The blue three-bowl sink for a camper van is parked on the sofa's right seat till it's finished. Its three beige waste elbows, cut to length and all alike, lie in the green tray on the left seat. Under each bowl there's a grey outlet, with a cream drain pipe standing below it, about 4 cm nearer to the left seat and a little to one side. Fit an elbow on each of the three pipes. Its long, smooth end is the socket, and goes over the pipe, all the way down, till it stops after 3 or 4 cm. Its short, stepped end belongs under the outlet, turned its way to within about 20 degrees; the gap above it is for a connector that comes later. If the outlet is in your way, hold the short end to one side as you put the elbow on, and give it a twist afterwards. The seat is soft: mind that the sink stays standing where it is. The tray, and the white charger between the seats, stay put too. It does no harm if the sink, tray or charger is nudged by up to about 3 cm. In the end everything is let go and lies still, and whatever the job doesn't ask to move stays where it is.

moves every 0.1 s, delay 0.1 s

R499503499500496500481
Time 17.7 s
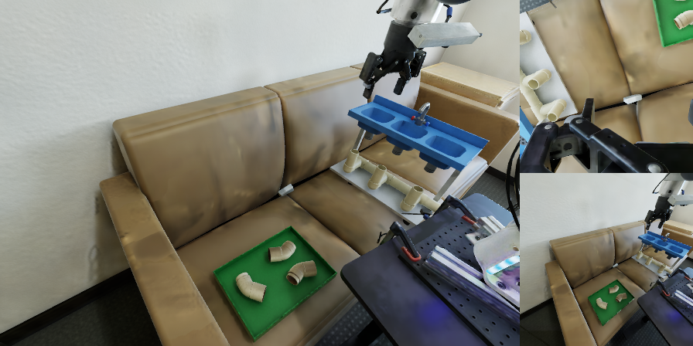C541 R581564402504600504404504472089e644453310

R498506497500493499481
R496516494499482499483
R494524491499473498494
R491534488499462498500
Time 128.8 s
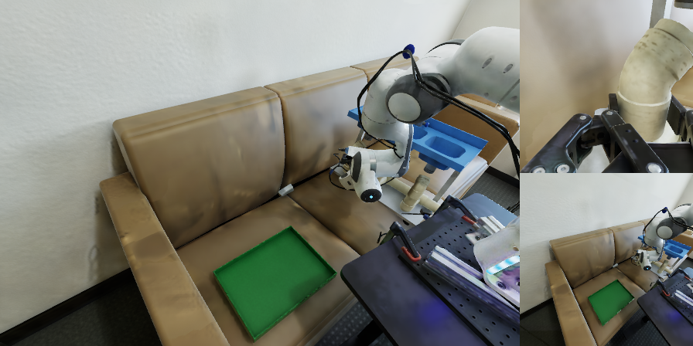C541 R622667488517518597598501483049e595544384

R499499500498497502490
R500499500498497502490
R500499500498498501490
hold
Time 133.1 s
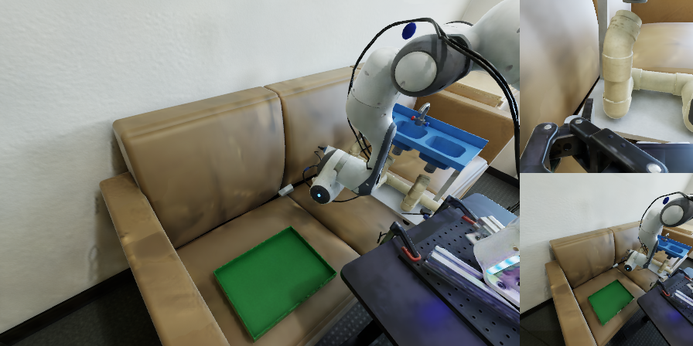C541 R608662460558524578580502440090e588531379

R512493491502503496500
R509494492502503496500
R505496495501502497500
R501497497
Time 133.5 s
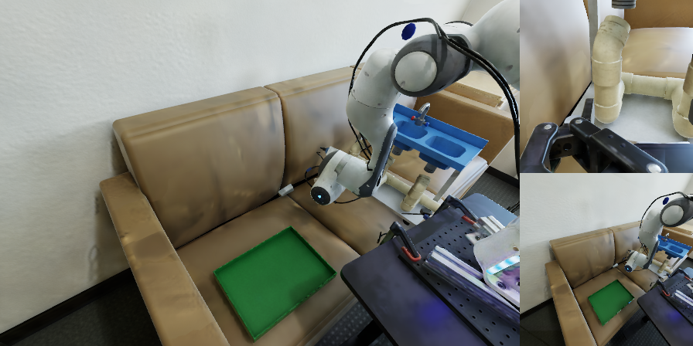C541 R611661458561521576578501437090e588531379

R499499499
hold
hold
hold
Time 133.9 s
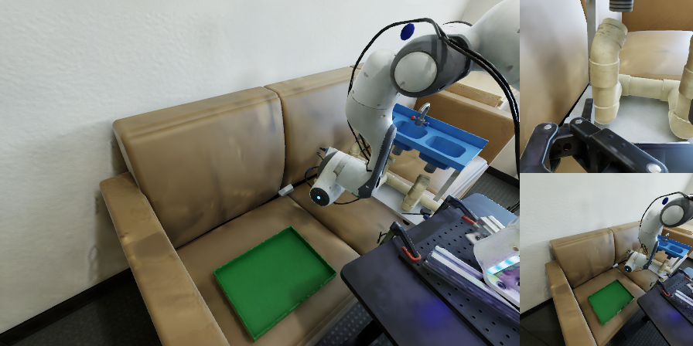C541 R611660457561521576578500437090e587531378

hold
hold
hold
hold
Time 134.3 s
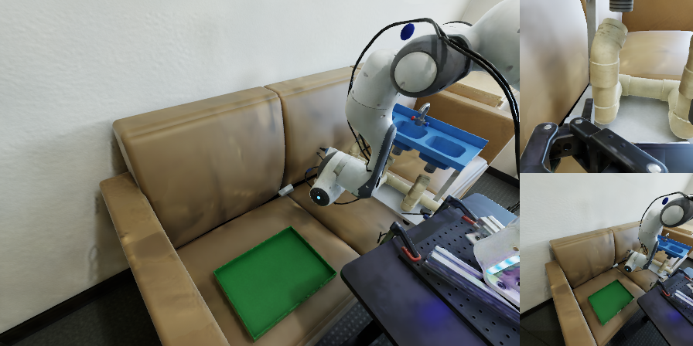C541 R611660457561521576578500437090e587531378

hold
hold
hold
hold
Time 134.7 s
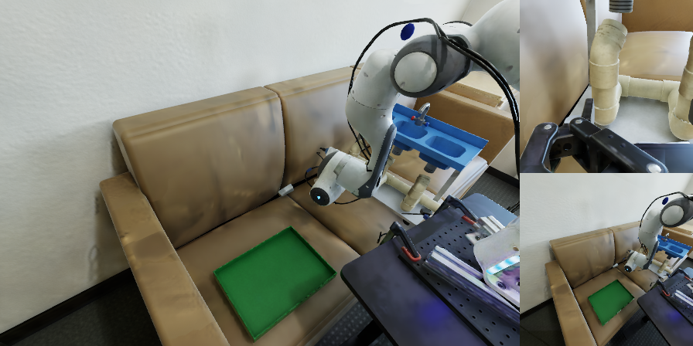C541 R611660457561520576578500437090e587531378

hold
hold
hold
hold
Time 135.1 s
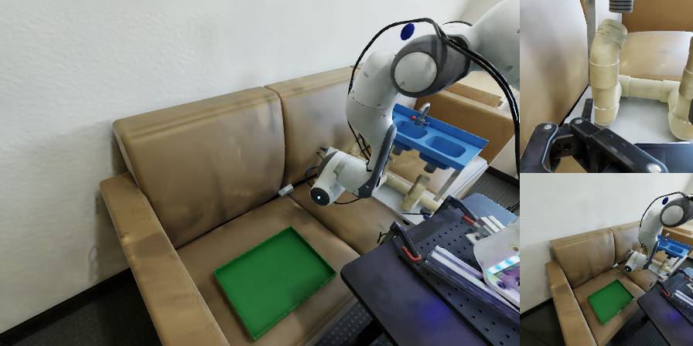C541 R611660457561520576578500437090e587531378

done
